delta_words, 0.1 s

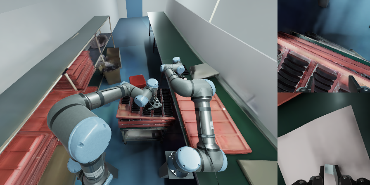R 466 880 930, 33 94 -9, -91 34 25, 20. L 75 774 488, 0 100 0, -92 0 -40, 59. Camera 902, -2 75 66, 100 3 0

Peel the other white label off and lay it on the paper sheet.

R right 2 up 14 near 2 open 1 L right 0 open 1
